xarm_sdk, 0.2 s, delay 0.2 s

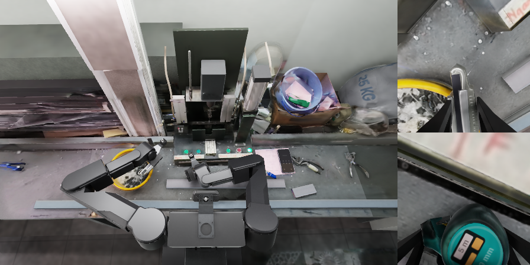R 337 39 22, 30 15 -94, 43 -90 -1, 84. L 364 254 128, 9 -7 -99, -65 -76 0, 27. Camera -89 24 1266, 48 0 -88, -1 -100 0
right.set_servo_cartesian([336.8, 39.3, 21.8, -179.6, -19.8, 25.4])
right.set_gripper_position(713)
left.set_servo_cartesian([363.6, 254.2, 127.7, -179.8, -6.7, -40.8])
left.set_gripper_position(229)

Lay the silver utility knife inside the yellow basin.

right.set_servo_cartesian([337.3, 39.5, 21.7, -179.6, -19.9, 25.4])
right.set_gripper_position(809)
left.set_servo_cartesian([363.2, 259.8, 126.5, -179.6, -7.2, -40.7])
left.set_gripper_position(0)
